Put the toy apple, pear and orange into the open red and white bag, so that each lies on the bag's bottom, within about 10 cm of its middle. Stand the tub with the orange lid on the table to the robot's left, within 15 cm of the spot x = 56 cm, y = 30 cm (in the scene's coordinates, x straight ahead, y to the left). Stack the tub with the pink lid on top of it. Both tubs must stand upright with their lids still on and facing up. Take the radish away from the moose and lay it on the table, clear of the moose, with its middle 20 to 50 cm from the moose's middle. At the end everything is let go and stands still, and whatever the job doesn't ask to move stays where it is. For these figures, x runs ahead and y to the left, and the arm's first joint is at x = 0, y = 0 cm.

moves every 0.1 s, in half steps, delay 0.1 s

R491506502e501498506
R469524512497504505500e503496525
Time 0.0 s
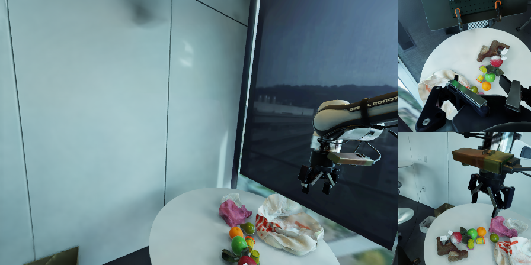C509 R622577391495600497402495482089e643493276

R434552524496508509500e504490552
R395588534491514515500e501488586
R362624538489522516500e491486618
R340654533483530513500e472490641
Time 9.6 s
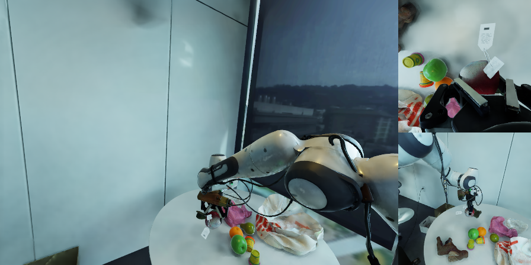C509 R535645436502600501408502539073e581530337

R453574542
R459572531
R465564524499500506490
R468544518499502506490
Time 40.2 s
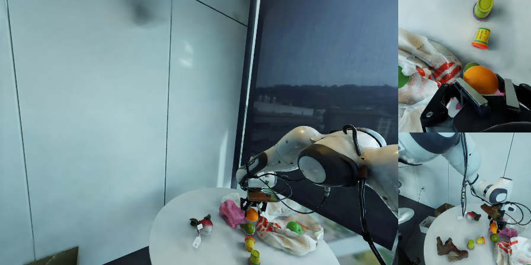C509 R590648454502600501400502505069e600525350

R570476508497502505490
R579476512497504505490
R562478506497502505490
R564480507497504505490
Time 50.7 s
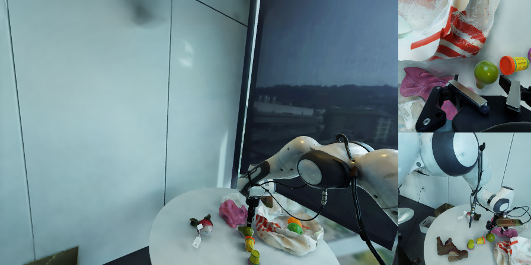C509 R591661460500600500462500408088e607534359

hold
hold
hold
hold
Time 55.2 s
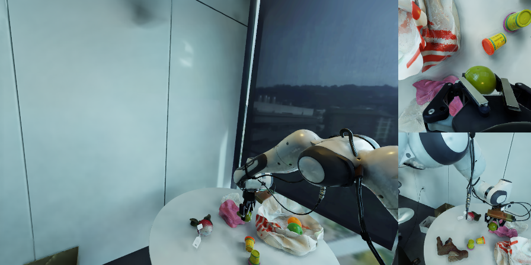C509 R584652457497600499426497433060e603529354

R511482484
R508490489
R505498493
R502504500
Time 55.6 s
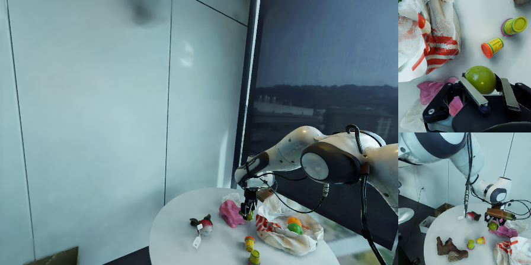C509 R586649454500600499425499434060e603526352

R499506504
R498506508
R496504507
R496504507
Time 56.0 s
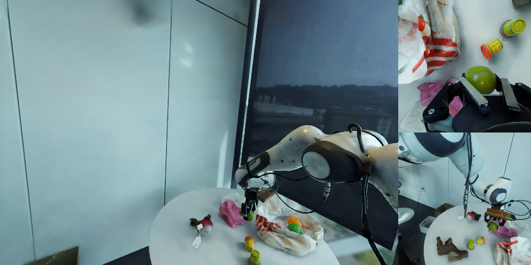C509 R586649454500600499425499434060e604525352

R497504505
R497504505
R499504506
R499504506
R525498515
R554492527500504500490
R578484536500506500490
R571484535
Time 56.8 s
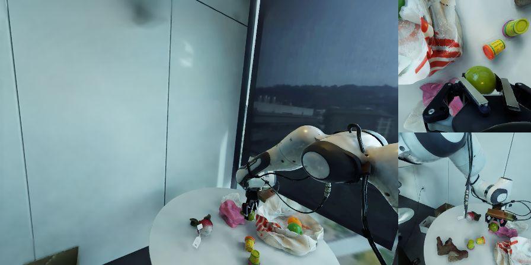C509 R589649455500600500424500435059e604525352

R575484535500502500490
R575484533498502502490
R581484535498502502490
R564488527
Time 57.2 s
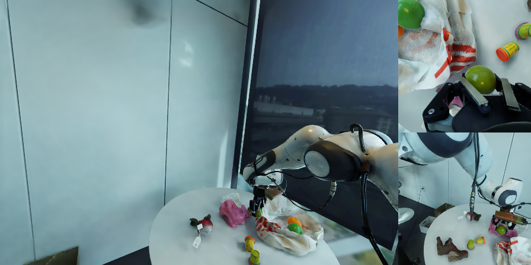C509 R601647460501600502421502439059e608525354

R568492528496500501490
R569494530495502503490
R579496534495502503490
R564498529495500503490
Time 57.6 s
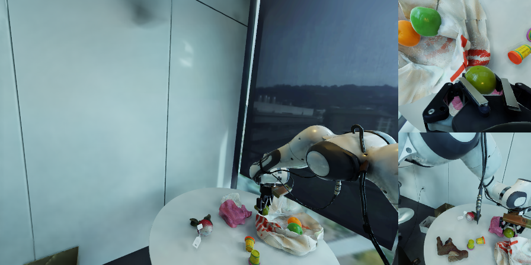C509 R612645464502600502419503441059e612526356

R567498530495500503490
R569500532495502505490
R575498535495502505490
R559500530495502505490
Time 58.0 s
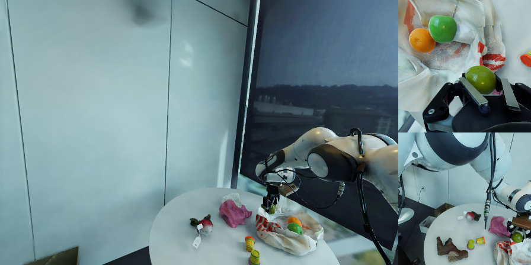C509 R624645469502600502417503444059e616528359

R563502533495502505490
R564504535495502505490
R572506539497502505490
R566532536496502507490
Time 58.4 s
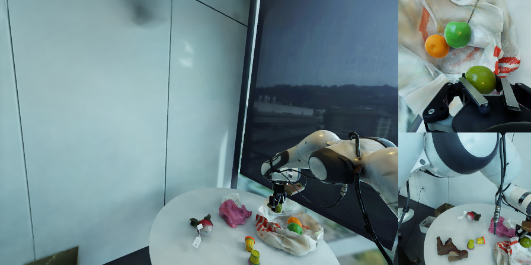C509 R634645472503600502416503447059e620531362

R555558531496500507490
R538568524496498507490
R518582520496496507490
R502582519496496507490
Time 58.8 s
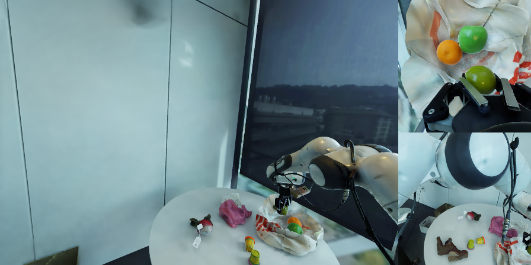C509 R645652475503600500414503449059e624539367

R496576520499496506490
R494556521501496506490
R494546519503496507490
R492538519502496509490
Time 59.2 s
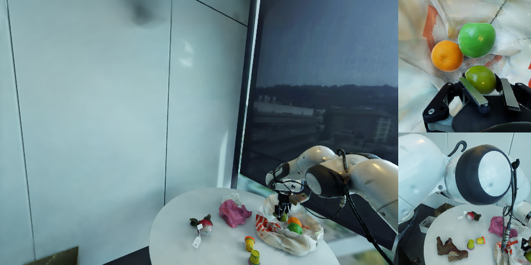C509 R646663476504600499414502449059e625546370

R493532517502496509490
R493528515502496509490
R495526513502496509490
R493522513503496507490
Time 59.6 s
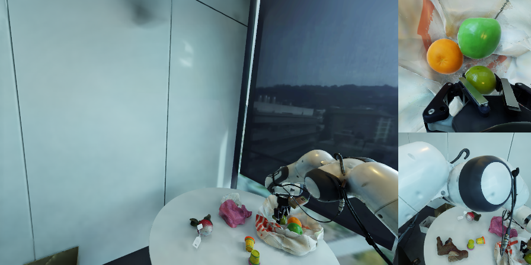C509 R646668476503600499414502449059e625550371

R493518513503496507490
R493518513502496509490
R493518513502496509490
R494516511502496509490
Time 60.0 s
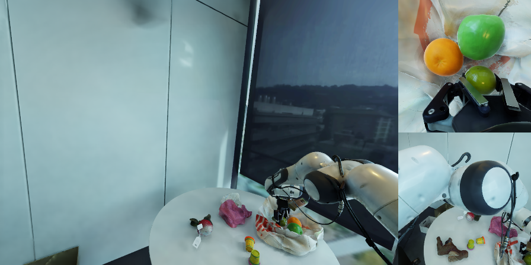C509 R646671476504600499414503449059e626552372

R494510511502496509514
R494506511502496509514
R494502511502496509514
R494500511502496509508
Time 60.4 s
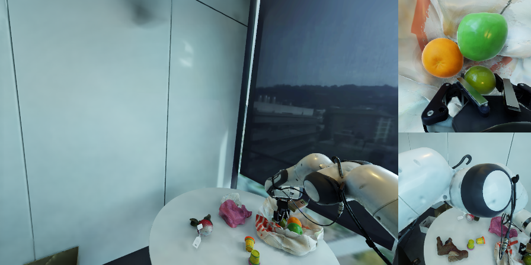C509 R646673476503600499414502449069e626553372

R494500511500496508500
R494502509501498506500
R497502505
R496502499
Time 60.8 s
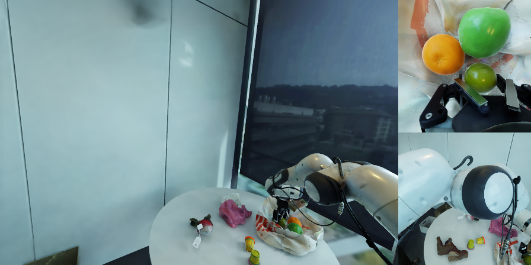C509 R646672478501600501415501448073e627553372

R496502497
R497500495
R497498495
R499498496
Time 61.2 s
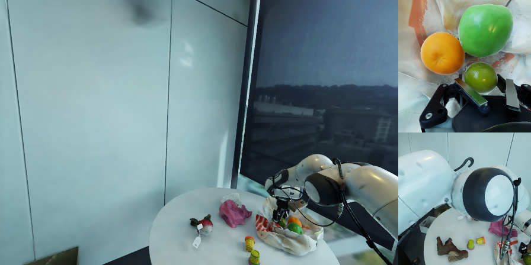C509 R645673478500600500415500448073e627554372

R501498496
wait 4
R502454498
R502408498
R499368496500500498511
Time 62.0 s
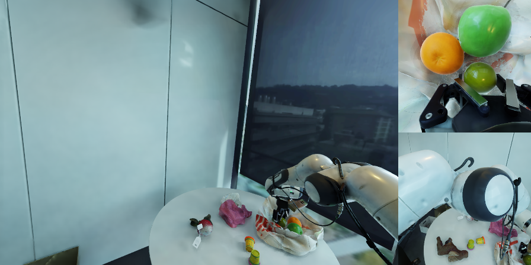C509 R645672478500600500415500448073e627553372

R496342491498500498511
R476360469492508498512
R458390445484516497500
R440438425481526494500
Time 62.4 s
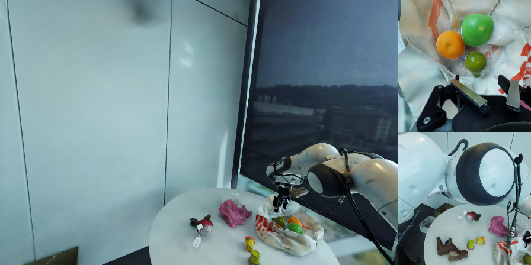C509 R644652480498600500414498449086e626544369

R431472417477530491500
R436494422480530490500
R438504422478532489500
R440508423478532489500
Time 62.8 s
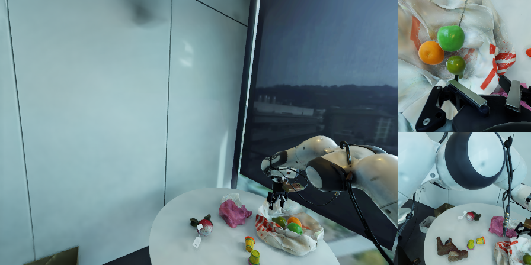C509 R633646473497600491409494458088e622539366

R449506429480530490500
R447508430480532490500
R443510429480534490500
R446510434482532490500
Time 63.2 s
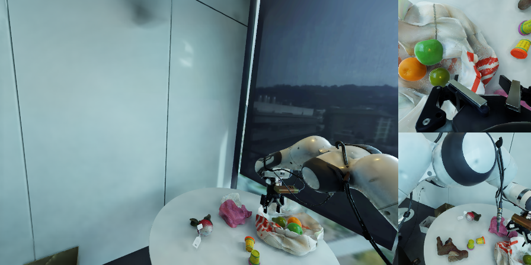C509 R622649463497598479404492474088e617539365

R440512435481532492500
R436514434481534492500
R437516438481532494500
R435520438481534494500
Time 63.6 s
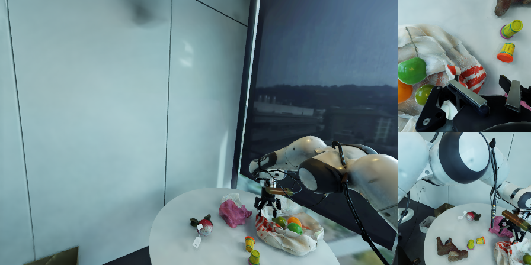C509 R613650455497596471401492487088e613539364

R431524437481534494500
R436526442481532494500
R434532442481532494500
R434534442481534492500
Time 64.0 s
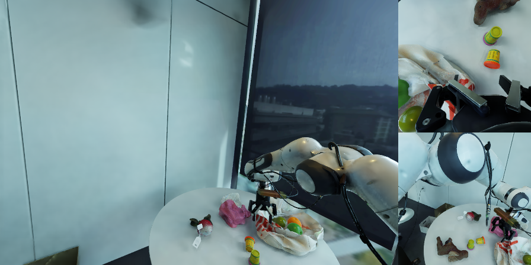C509 R601653446492592461400493504088e610540364

R438536445481532492500
R455528458487524493500
R464526464489522494500
R470522467491520494500
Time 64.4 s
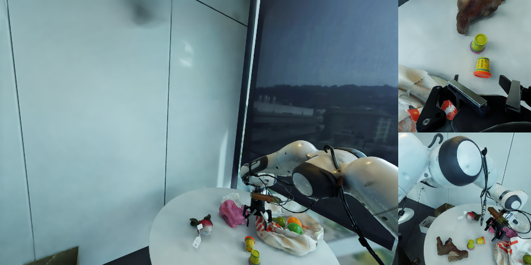C509 R592657439489589455401495516088e607542364

R472520468491520494500
R475520471491518494500
R479518473491514494500
R482518476493512495500
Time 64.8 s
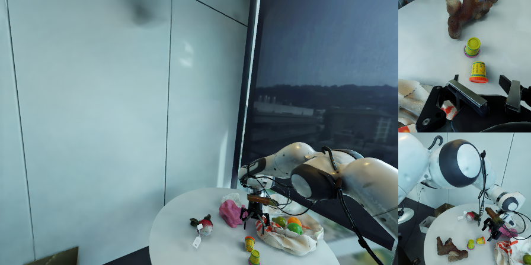C509 R588660436486587452403497523088e606543364

R484516478493512495500
R485514481495512495500
R485514481495512495500
R487512483495512495500
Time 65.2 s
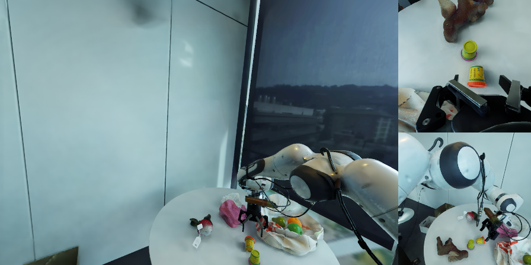C509 R585661434485586451404498526088e606544364

R491510484495510495500
R495508487497508495500
R498506489497506495500
R500506492499506496500
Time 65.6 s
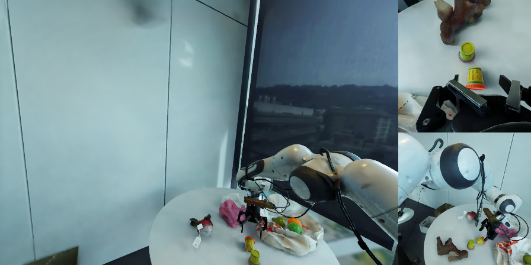C509 R584662433484585450404498528088e605545364

R500504492499506496500
R500504492499506496500
R500504492
R499504494
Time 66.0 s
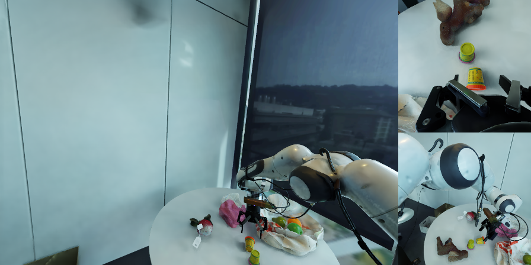C509 R584662433484585449405500530088e605545364

R501502496
hold
hold
R501498504
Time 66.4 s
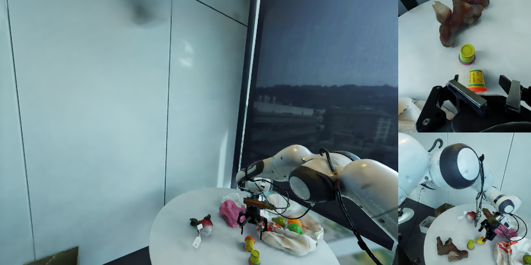C509 R584663432484584449405501531088e605545364

R501498504
hold
hold
hold
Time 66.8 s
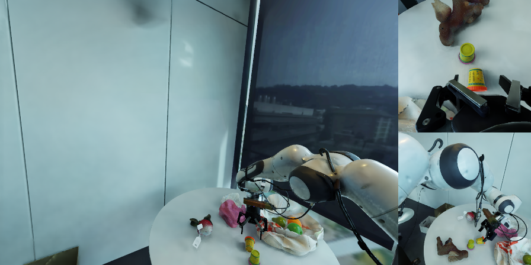C509 R584663432484585450405501531088e605545364

hold
hold
hold
hold
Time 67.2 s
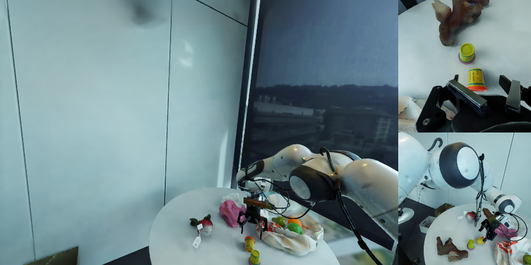C509 R584663432484585450405500531088e605544363

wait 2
R498520498500498500491
R497540495500498500491
R497554495500498500487
R497562495500496500494
R496558497500496502491
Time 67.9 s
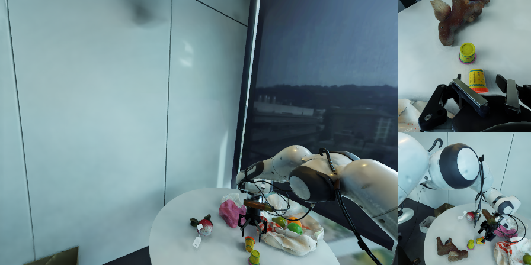C509 R584666431484585450405501531075e605545364

R496552501
R497542504500496502494
R496534507
R496526509
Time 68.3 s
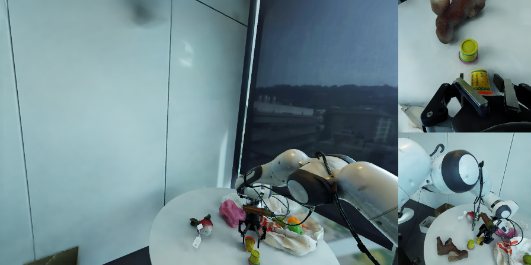C509 R584671430485585449405502531068e604548364

R496522511
R496518511
R496516511
R496516511501496504460
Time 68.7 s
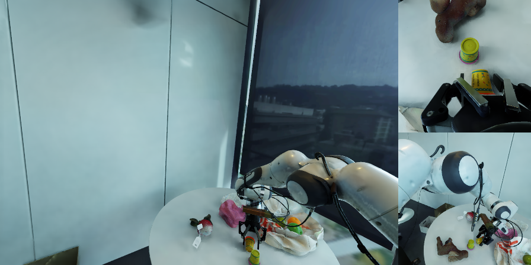C509 R584673429485585449405502531066e604549365

R496516511501496504460
R496514511500498502460
R498512510500498502460
R498506508500500502460
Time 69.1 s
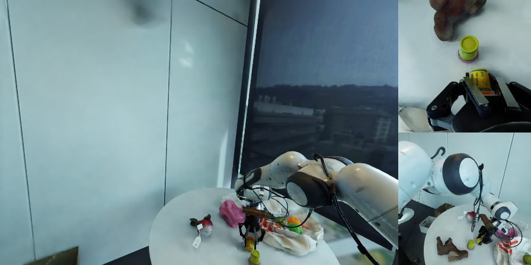C509 R583674430485585450405501530043e604550365

R501504504500500502460
R502504500498500500460
R503504496498500500460
R503504496
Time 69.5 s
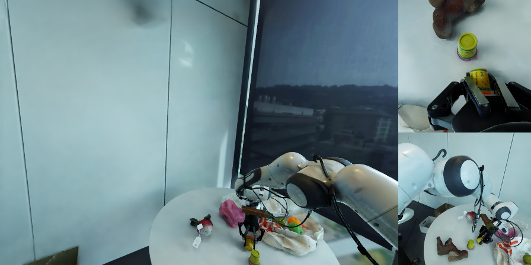C509 R583674431484585450405500530042e604551365

R503504496
R503504496
R503504496
R503470496
R501434496
R501400496
R501366494
R504378493
